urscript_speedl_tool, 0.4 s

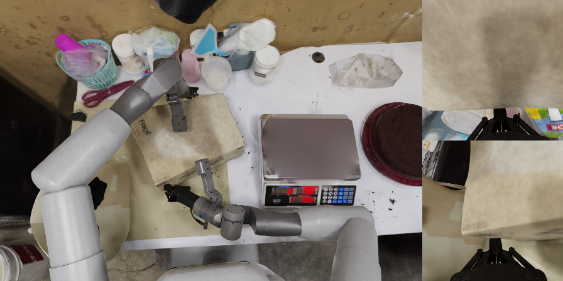R -143 858 122, -78 46 43, 61 70 37, 0. L -75 829 430, 16 95 26, -99 17 0, 0. Camera 975, 0 95 31, 100 0 0

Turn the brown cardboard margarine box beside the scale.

speedl(in_tool([0.020, -0.018, 0.050, -0.14, 0.11, 0.21]), a=5) # right
rq_move(255) # right
speedl(in_tool([-0.002, -0.035, 0.005, 0.02, -0.03, 0.20]), a=5) # left
rq_move(255) # left
